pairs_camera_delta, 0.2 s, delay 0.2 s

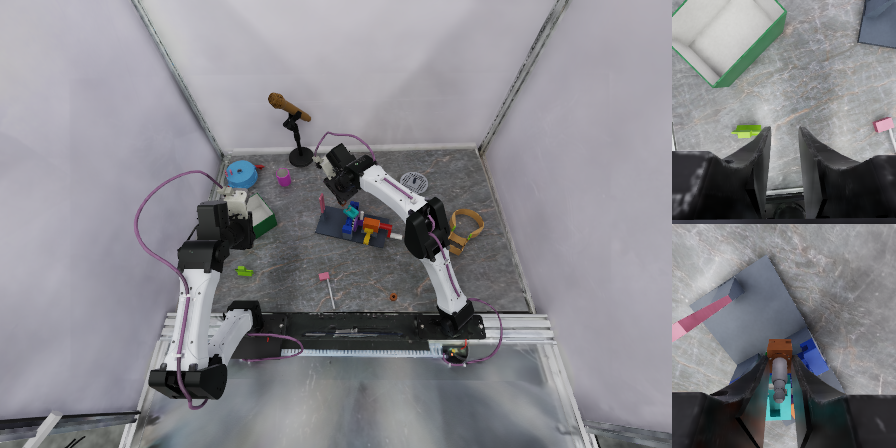R 19 -89 1023, -28 13 95, 72 -62 30, 19. L -254 30 844, 11 -26 96, 99 8 -9, 22. Camera 971, -5 -50 -87

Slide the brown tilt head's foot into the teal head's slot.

R: position x=-2 y=+3 z=-3 rotation rx=-0.5 ry=-0.7 rz=-0.5 grip=-19 | L: position x=+0 y=+0 z=+0 rotation rx=+0.0 ry=+0.1 rz=+0.0 grip=+1
